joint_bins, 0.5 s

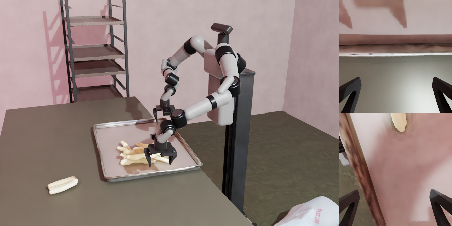R joints -38 43 -68 -135 6 90 -35, 295 -73 97, 0 4 -100, 97 -24 -1, 89. L joints -40 56 -41 -72 -11 -8 -72, 479 366 83, -2 -19 -98, -100 8 1, 89. Camera 931 1690 836, -33 -88 -34, -94 35 0

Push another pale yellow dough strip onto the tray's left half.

129 129 128 127 128 128 129 254 128 129 126 125 129 130 130 253
